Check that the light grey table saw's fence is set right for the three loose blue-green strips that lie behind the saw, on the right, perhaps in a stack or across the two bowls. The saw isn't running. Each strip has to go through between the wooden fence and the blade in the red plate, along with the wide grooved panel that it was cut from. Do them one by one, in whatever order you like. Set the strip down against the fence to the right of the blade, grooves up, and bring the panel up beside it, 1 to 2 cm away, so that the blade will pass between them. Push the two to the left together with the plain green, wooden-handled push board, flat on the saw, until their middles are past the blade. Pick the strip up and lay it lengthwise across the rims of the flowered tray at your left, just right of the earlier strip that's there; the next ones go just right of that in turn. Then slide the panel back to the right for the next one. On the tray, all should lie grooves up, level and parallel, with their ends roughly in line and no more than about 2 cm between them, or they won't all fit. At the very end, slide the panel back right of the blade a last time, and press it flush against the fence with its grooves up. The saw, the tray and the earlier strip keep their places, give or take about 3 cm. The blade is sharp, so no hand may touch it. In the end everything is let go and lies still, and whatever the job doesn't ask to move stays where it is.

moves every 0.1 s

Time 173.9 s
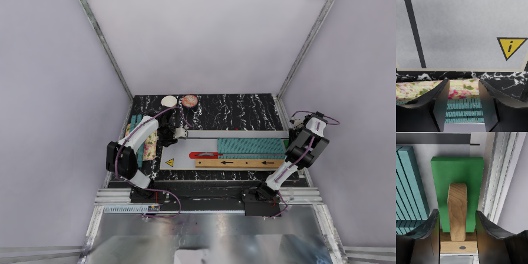C557 R638730367500599517600500500046 L455715369525597502500502400041

L502500493499503498500
L502500493499502498500
L501500493
L501500495
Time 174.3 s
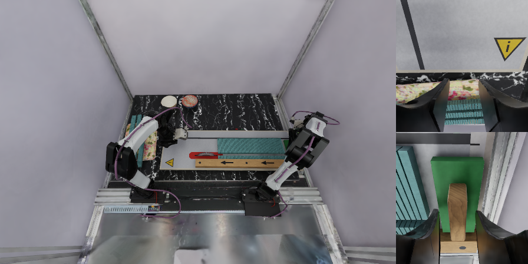C557 R638730367500599517600500500046 L455715367527596501499501400041

L501499497
hold
hold
hold
hold
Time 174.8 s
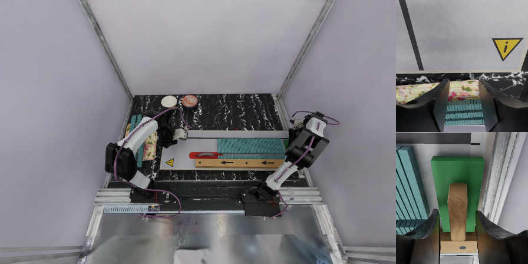C557 R638730367500599517600500500046 L456715367527596500498501400041

R500499501500500500480
R500499501500500500480
R500499501500500500465
R501499501500500500479
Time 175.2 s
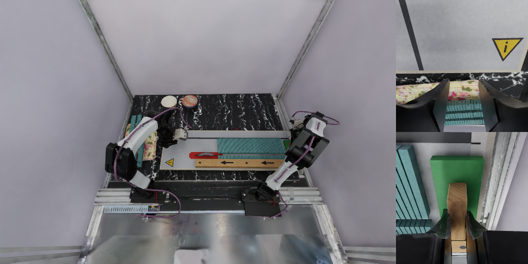C557 R638730367500599517600500500020 L456715367527596500498501400041

R498498500500501501486
R495496500500501501487
R489494500501503503487
R484493501501504504490
R479493504502504503490
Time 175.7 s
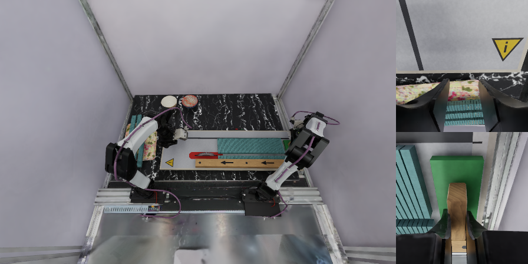C557 R637730367498599516600502498020 L456715367527596500498501400041

R474494506503503501490
R467494506503503500490
R461495506502502499490
R458495507502502499490
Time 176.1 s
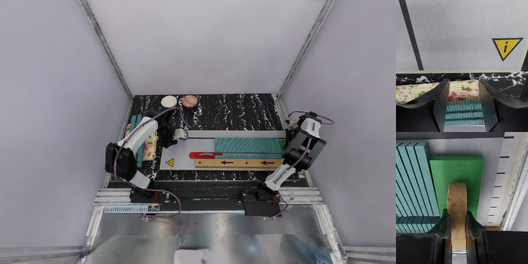C557 R627729366497599516600504497020 L456715367527596500498501400041

R458496506502503499490
R459497506502503498490
R460497505502504498490
R461497506502504498490
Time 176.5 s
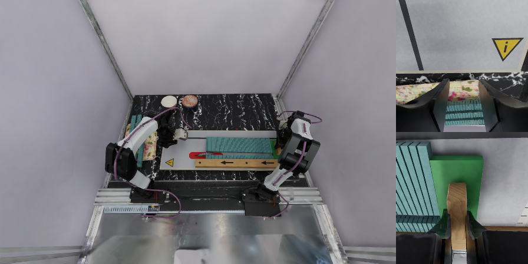C557 R614729367496599516600505497020 L456715367527596500498501400041

R461497506502504498490
R461498505502504498490
R461498505503504498490
R461498504502504498490
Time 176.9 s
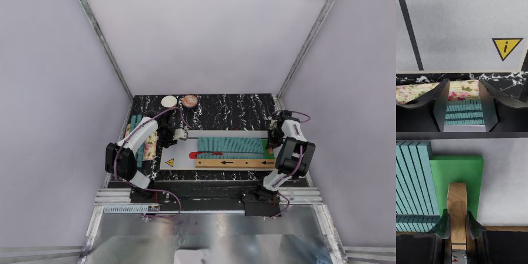C557 R603729367496599516600505497020 L456715367527596500498501400041

R461498505502504498490
R461499505502504498490
R461499505502504498490
R461500505502505498490
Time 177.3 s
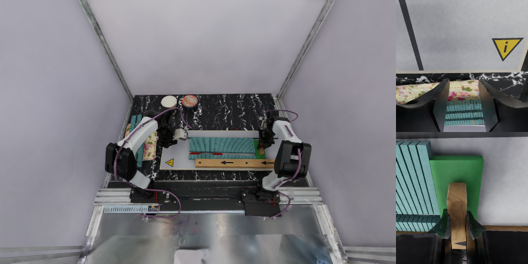C557 R590729367496599515600505497020 L456715367527596500498501400041

R462500506502505498490
R461500508502505499490
R461499509503505499490
R461499509503504499490
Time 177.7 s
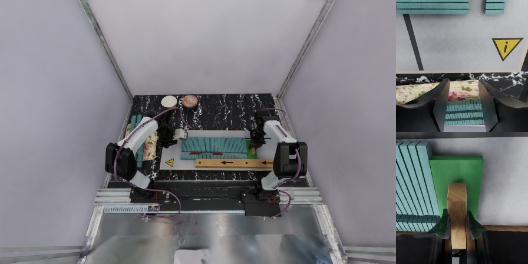C557 R576729367496599515600505497020 L456715367527596500498501400041

R460499509503504498490
R460499509503504498490
R460499510503504498490
R459498511503504499490
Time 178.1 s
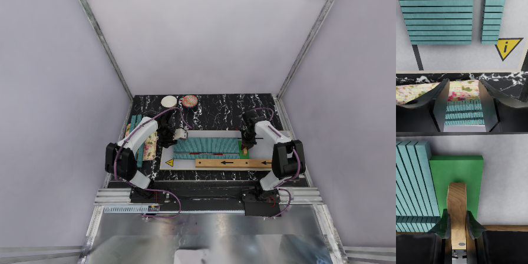C557 R565729367498599515600503497020 L456715367527596500498501400041

R457498511502504500490
R456497510502504500490
R456497509502504500490
R456497508502503500490
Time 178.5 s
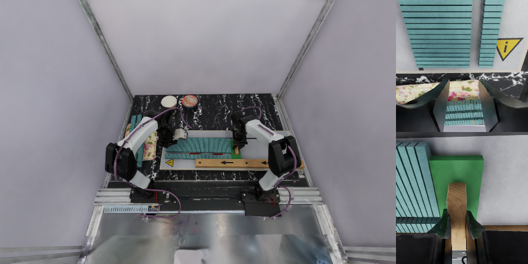C557 R552730367498599514600502497020 L456715367527596500498501400041

R455497508502502500490
R460497509503501501490
R465497510503500502490
R479496507503499501490
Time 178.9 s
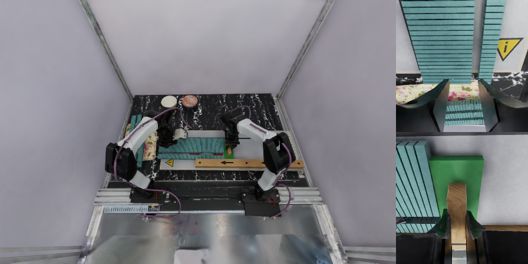C557 R543730367499599514600502498020 L456715367527596500498501400041

R490494505503498501490
R502493503502497499490
R511491501501496498490
R528486501501493497490 L501501501
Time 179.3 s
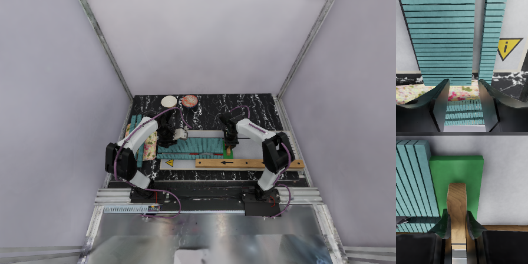C557 R543730367498599514600502500020 L456715367527596500498501400041

R543481502502491497490 L502502502501498500500
R565482505504491498490 L507503502501497500500
R579487506506491499490 L512505501501494500500
R588496501504490499490 L528510497502493499500
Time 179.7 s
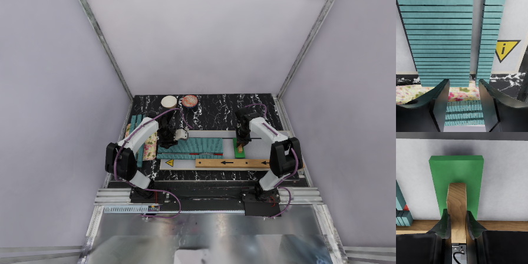C557 R558725369498599515600502501020 L456716366527596500500500400041

R591501498502489498490 L542516494502492498500
R590501499501489498490 L557521486502493498500
R589500499501489498490 L567523482502494497500
R589499499501489499490 L566521482502496497500
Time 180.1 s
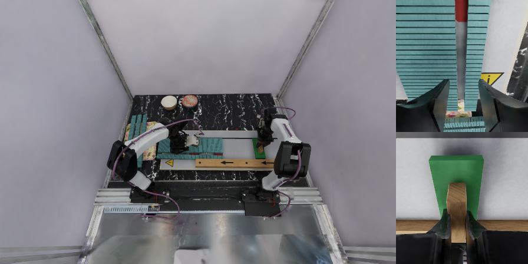C557 R592725367499599515600501499020 L473722358526597499499499400041

R589499499501490499490 L560519484502497497500
R589497503502491499490 L542511490502498498500
R590495505503492498490 L527506493501500498500
R583498507504493497490 L515502499
